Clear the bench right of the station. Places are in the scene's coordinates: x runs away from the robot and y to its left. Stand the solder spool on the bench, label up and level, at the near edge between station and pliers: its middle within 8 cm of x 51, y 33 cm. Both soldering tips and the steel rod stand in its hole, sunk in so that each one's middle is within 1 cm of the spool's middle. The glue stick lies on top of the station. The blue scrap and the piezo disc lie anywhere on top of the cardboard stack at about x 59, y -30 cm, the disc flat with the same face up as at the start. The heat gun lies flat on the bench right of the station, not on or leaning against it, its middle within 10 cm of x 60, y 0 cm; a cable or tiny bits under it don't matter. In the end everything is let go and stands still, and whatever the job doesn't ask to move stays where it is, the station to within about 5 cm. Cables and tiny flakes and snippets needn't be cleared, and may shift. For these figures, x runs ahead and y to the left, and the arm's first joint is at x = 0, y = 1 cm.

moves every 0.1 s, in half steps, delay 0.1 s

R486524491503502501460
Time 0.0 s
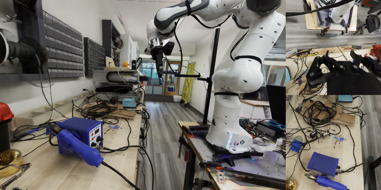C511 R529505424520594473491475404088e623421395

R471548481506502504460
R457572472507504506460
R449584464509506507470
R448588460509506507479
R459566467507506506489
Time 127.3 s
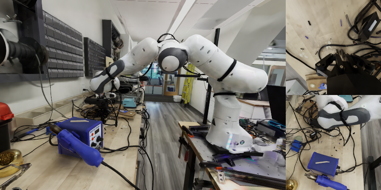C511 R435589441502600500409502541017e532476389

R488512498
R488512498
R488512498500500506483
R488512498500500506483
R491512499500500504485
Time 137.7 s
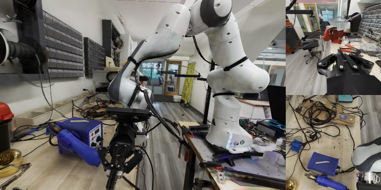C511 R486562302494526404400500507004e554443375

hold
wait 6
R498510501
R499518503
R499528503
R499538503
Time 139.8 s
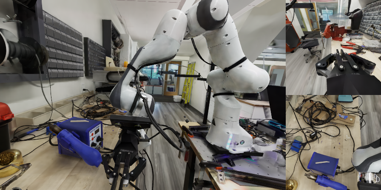C511 R488570303493527404400500507016e551447374

R484514498
R484514498
R487514499
R489512500
R494508500
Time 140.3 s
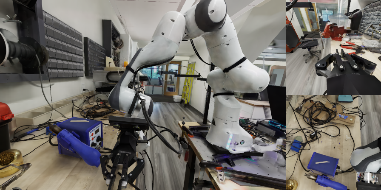C511 R487571303493526404400500507018e549448374

hold
R501498497
R505486496
R506476498
R503460514506498498500
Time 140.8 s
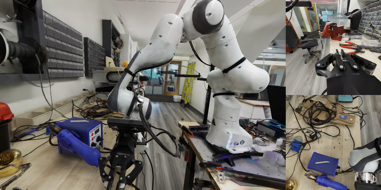C511 R486572303493525404400500507018e548450374

R501444530510498498500
R501444536526492496500
R505450541543488494500
R506460538556484495540
R508464531561484497540
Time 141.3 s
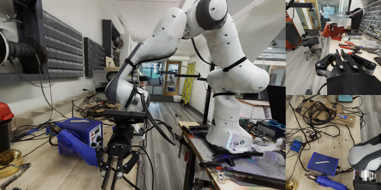C511 R484567306497534406400499503018e552445375

R507468528562482499538
R504474526563482501529
R497478531561480502520
R492480535560480504511
R489480537557480508500
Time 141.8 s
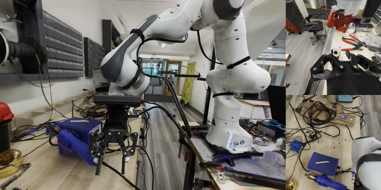C511 R484562310509564423401500488057e562437373

R484480536556480510500
R482480537555480513500
R480478536553478516500
R477478535552478518500
R477476535550476519500
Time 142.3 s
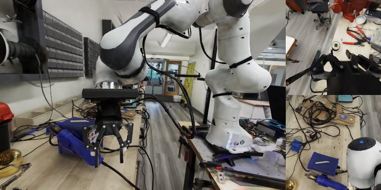C511 R482561316516585450404501471058e566435370

R475476534549474521500
R473474534546472523500
R471474535544472524500
R471474535543470526500
R469476536539468528500
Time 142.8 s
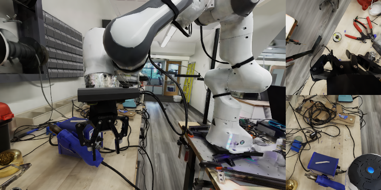C511 R478559322513597479412501453058e568435366

R468476534537466528500
R467476532533464530500
R466476533531462531500
R466476533527460530500
R466480535525458531500
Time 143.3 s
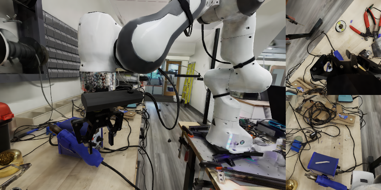C511 R471557328499600503425501434058e570435364

R470484538520454529500
R474488538517450528500
R477492535514448525500
R482492531510452520500
R490490523507458517500
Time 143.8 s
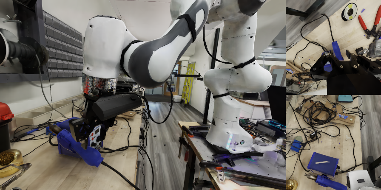C511 R463558335482597513445501416058e571434363

R497486514503470512500
R499488509502472510500
R500490506501474508500
R500494506498472507500
R499496509498472507500
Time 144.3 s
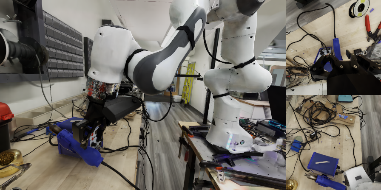C511 R461559337475596512460501408058e570434364

R497498510498472507500
R500496504498478505500
R504494499498484505500
R506492493498490505500
R507490491498492505500
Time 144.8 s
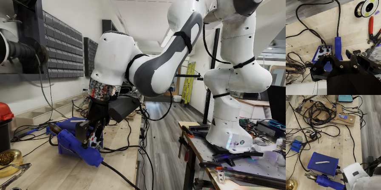C511 R460561339472596510470501405058e569434365

R505490491497492503500
R506488493499492503500
R507490495499494503500
R506490500
R507490502
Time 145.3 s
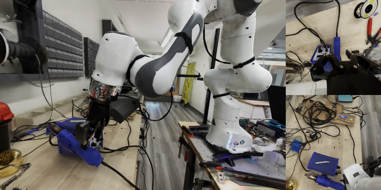C511 R460561338471595509472500404058e570434365

R505492502
R503494503
hold
hold
hold
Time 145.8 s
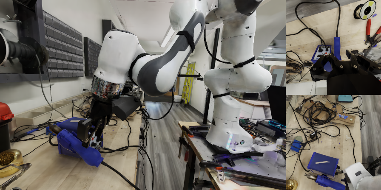C511 R461559338470595508473500404058e571433366

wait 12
R494518502
R489534504500498500500
R483548507
R478556504499494503500
R473560502
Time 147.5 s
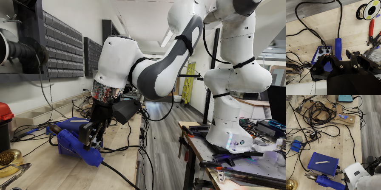C511 R461563340471595508474501403058e569435365

R470560499
R471552496
R472542494
R476528492
R479516491
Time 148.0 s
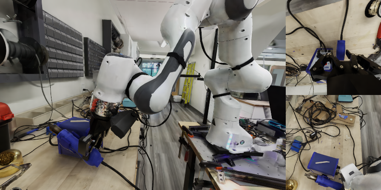C511 R458574341471595509476502403058e563440363

R483506489
R487500490
R489498489
R490498491
R491500493498502501460
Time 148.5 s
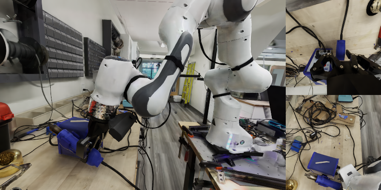C511 R457575341470595508476501403058e561441362

R494502496498500501460
R497502497500500500460
R499502498500500500460
R500502500500500500461
R500502500500500500461
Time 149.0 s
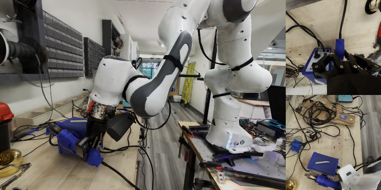C511 R456575340470595507476500403039e561442362

R500502500500500500462
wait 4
R504492499
R507482497
R514464497
R519444495
R528422493
R536400494
R549392511
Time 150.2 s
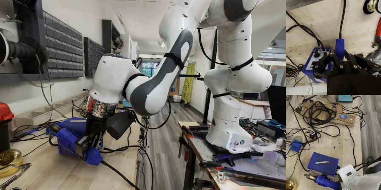C511 R456572339470595507476499403039e563440362

R563390529
R575406559
R583424586
R588438599
R576452578
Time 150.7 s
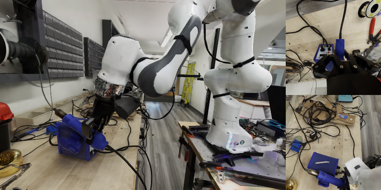C511 R461560344469595506475498403039e571432368

R569458578496496495490
R564464580489492494490
R556466581487490494490
R549470582477488492490
R542472559476488494490
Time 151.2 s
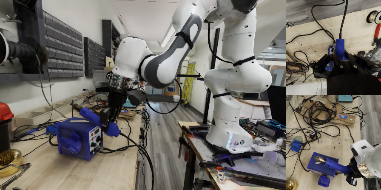C511 R468557359473596503477497403039e577427377

R536476554469484493490
R532478539474486495490
R530478522481490497490
R528484534476486492490
R530488548464482486490
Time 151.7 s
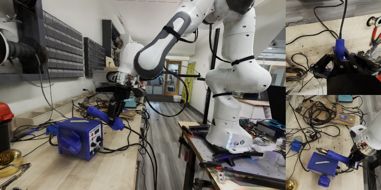C511 R470557370476596488483484403039e578426382

R525486542468484489490
R507490557463484489490
R496500560460484486490
R494502539467486487490
R482520548466486485490
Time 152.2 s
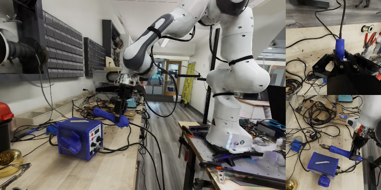C511 R474559380486593467489465407039e575427386

R480534549461486483490
R483526533469488486490
R477540541466490483490
R477548539462490480490
R480532525468492485490
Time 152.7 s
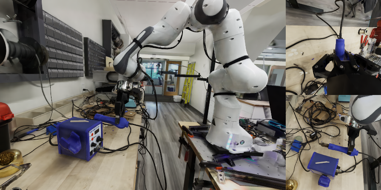C511 R472566388496585448492448415039e562435390

R480540525470492484490
R485538517470492484490
R488534507470492484490
R490524506475494486490
R491518506483496489490
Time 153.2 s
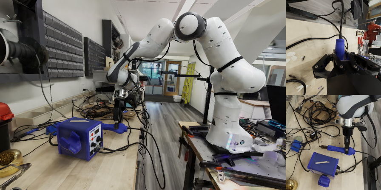C511 R470577392506575434490435425039e548448395

R494508502486498492490
R497500499489498494490
R499494498491498495490
R502492499491500495490
R502492499491500495490
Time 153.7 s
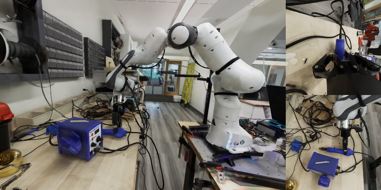C511 R469584393509571431489431428039e542455398

R504492499491500495490
R504492500493500494490
R504486500494500496490
R504484500494500496490
R504484500496500495490
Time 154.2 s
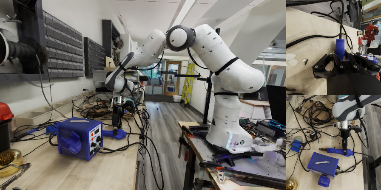C511 R469585393510570429489430429039e541457399

R504484500
R504484500
R504484500
R504484500
R504486500
R503488501
R504492500
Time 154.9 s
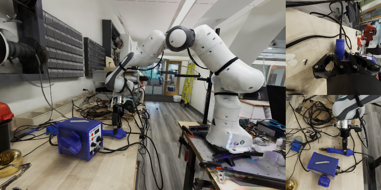C511 R469584393510568428489429431039e541458400

R504494500
R506496500
R506498500
R504496500
R503496501
